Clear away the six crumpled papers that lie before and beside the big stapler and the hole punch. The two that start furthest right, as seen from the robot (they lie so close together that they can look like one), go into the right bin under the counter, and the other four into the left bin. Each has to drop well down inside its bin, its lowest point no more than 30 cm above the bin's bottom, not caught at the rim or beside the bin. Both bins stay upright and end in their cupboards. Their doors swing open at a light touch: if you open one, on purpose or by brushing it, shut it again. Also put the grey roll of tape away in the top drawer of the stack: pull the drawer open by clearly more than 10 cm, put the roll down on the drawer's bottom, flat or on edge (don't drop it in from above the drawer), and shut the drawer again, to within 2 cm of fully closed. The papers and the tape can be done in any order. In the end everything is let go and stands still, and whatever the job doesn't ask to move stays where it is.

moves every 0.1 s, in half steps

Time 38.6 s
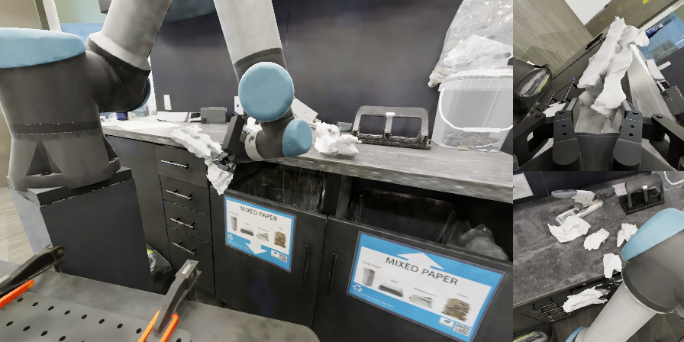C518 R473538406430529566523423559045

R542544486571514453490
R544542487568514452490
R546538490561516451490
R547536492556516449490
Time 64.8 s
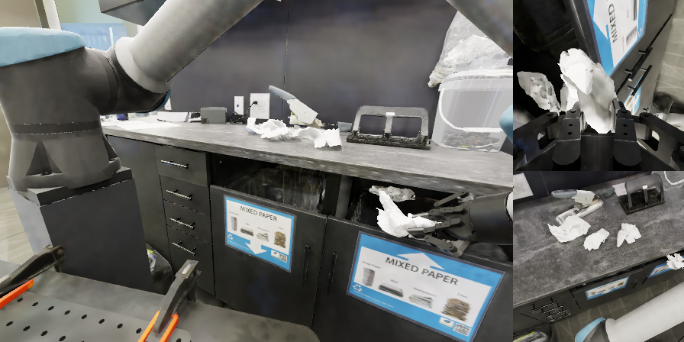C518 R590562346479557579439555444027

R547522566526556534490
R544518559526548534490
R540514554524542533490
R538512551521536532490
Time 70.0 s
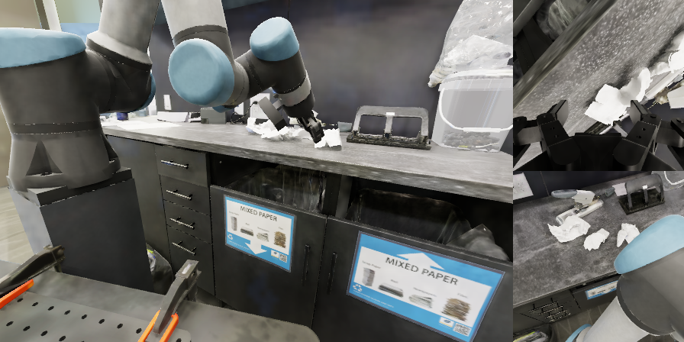C518 R540518402545562564461449577071

R464448591506518504500
R474464564505512502500
R480472548504510500500
R491484524
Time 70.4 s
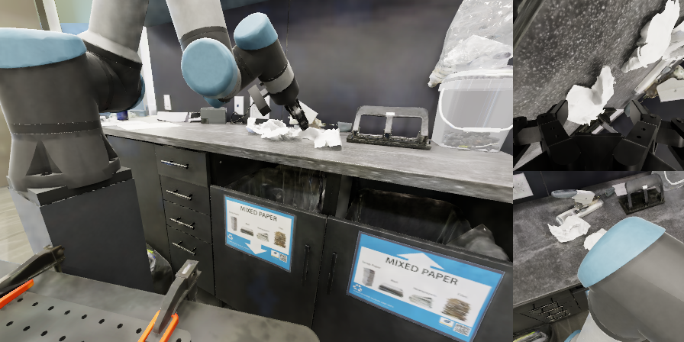C518 R535513413548561563468446578071

R496490511
R500496500
R500496500
R500496500
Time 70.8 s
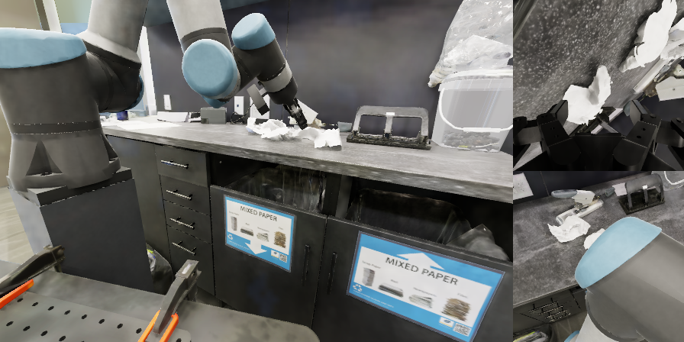C518 R535512414549561562469446578071

R500494500
hold
hold
hold
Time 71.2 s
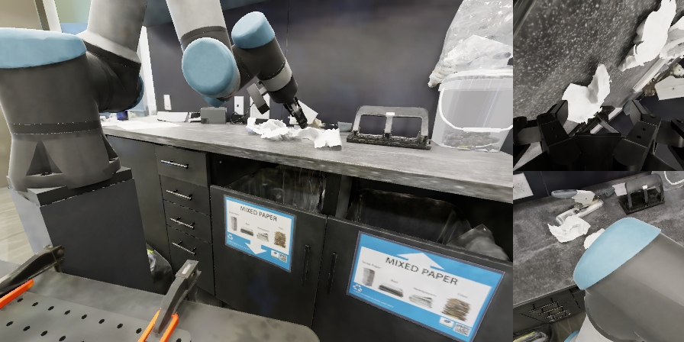C518 R535512414549561562468446578071

hold
hold
hold
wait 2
R510514513
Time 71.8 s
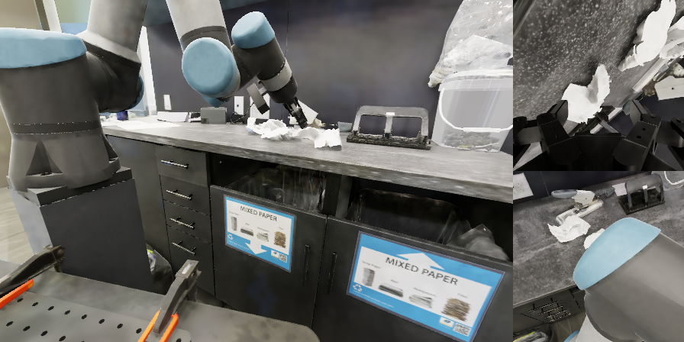C518 R535512414549561562468446578071

R520526524
R534544542
R542552549500498500500
R540552550
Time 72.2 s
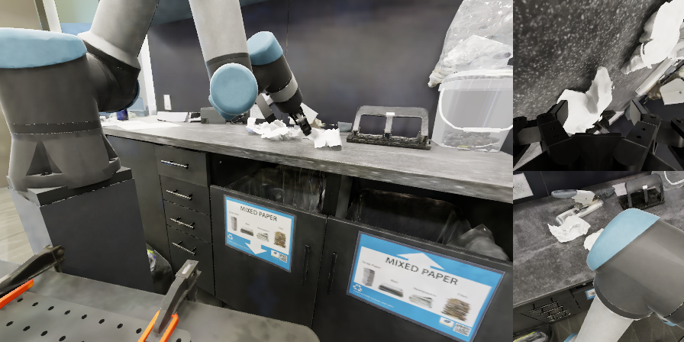C518 R541519421549561563468446578071

R532544543
R525532531
R520526526
R513514514
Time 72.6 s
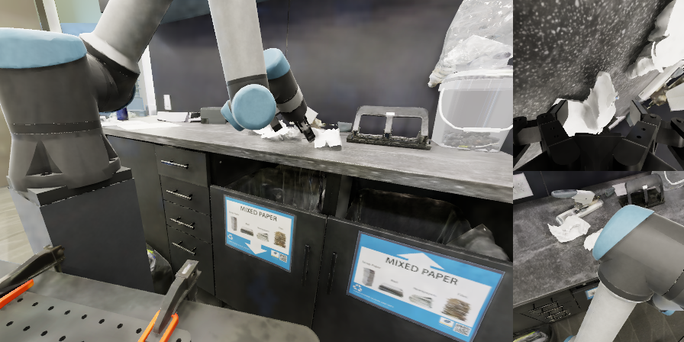C518 R545525427549561563468446577071

R505508506
hold
hold
R503502501500500500460
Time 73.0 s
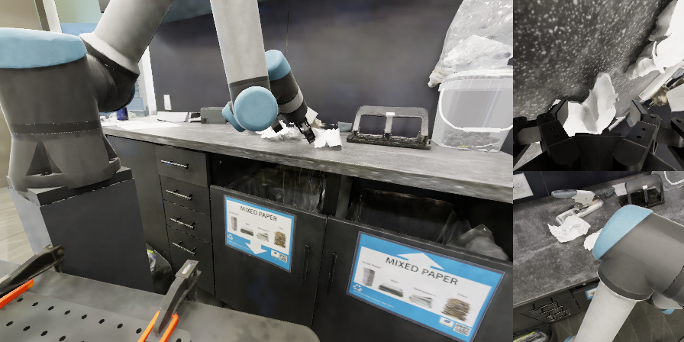C518 R545525427549561563468446577071

R503502501500500500460
R500502500500500500460
R500502500500500500460
R500500500500500500460
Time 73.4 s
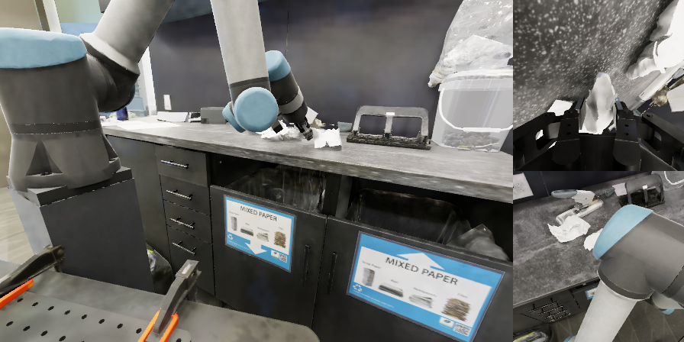C518 R546525427549561563468446577029

R500500500500500500469
R500500500500500500472
R500500500500500500473
R500500500500500500473
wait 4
R500476500
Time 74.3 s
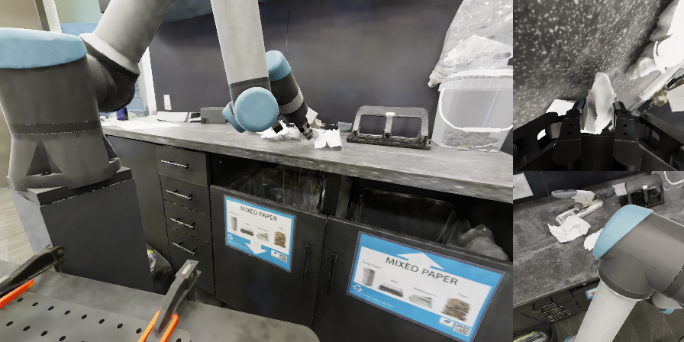C518 R546525427549561563468446577027

R500454500
R500442500
R500450500
R500470500
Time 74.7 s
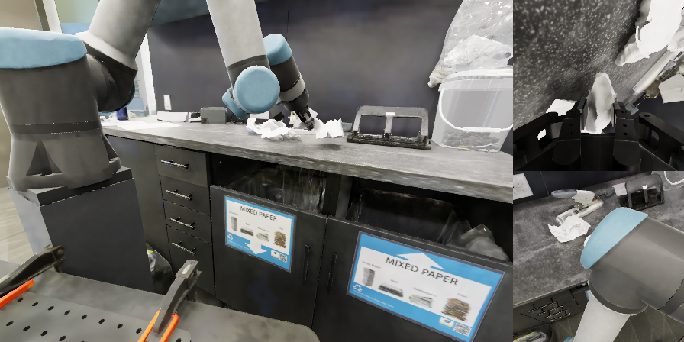C518 R546516427549561563468446577026

R500486500
hold
hold
R505500476503500497490
R510502454504502494490
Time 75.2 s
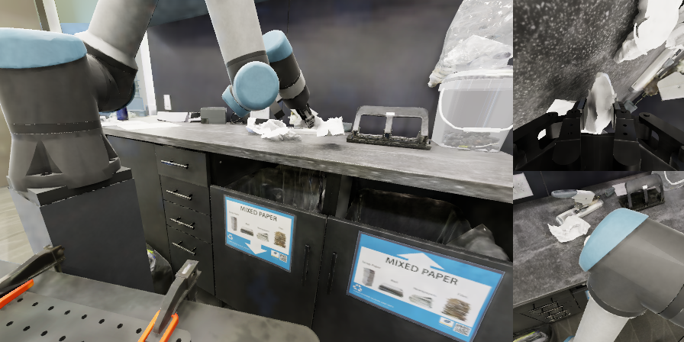C518 R546515425549560563467445577026

R523506409506504489490
R528510382505506487490
R535514357506510484490
R534514355503514483490
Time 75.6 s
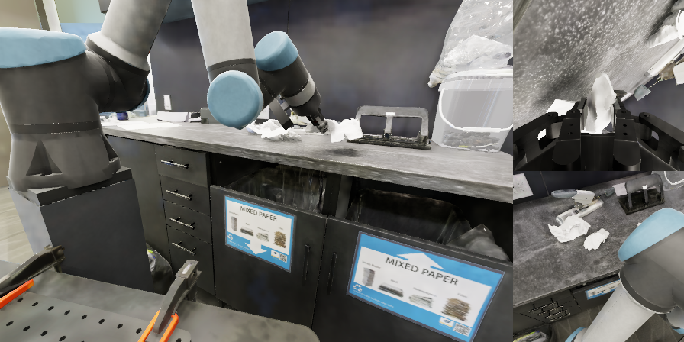C518 R552517403557553563466446577026

R532514356504518485490
R532514361503520488490
R531516363502524490490
R532518365500528491490
